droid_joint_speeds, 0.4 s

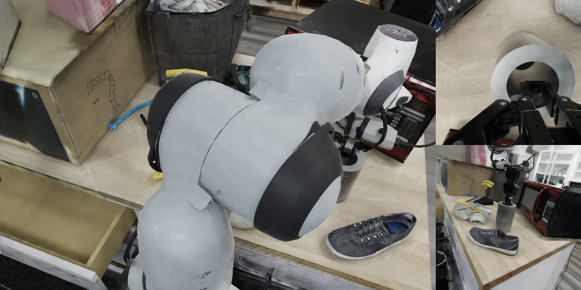R joints -16 0 -8 -123 0 123 -16, 494 -218 173, 0 -1 -100, 15 99 -1, 21. Camera -151 -93 854, 62 22 -76, 33 -94 -1

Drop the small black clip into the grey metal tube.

[0.00, 0.01, 0.00, 0.00, 0.00, 0.00, 0.00, 0.64]
